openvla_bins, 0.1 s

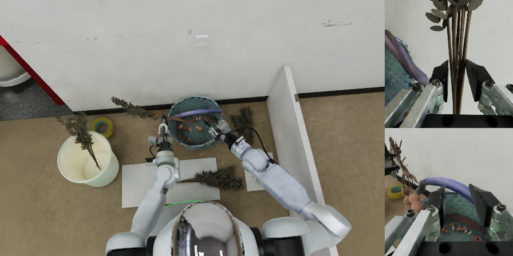R 68 -43 1335, -62 -60 51, 77 -60 23, 29. L -129 -46 1359, -6 -83 56, -15 -54 -83, 22. Camera 1636, -2 -37 -93

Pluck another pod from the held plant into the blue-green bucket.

128 128 128 128 128 128 82 128 128 128 128 128 128 0
